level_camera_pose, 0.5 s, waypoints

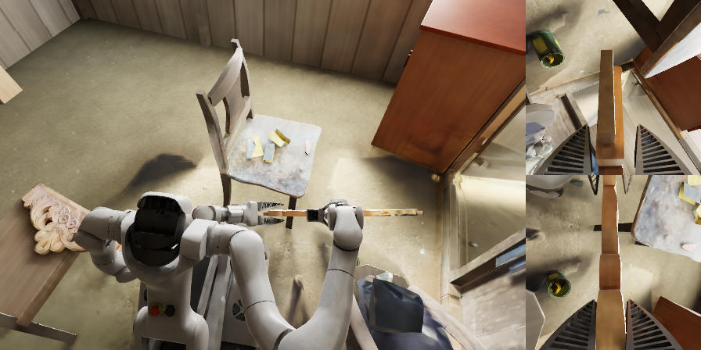R 260 963 518, 16 85 50, -1 -50 87, 35. L 77 1122 607, 92 33 21, -2 -50 87, 57. Camera 1188, 0 81 58, 100 0 0
R565741379516585550499450587035 L519781402592533521498450587057

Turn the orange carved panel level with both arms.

R565741379516585550499450586000 L520780401592532521498450587057
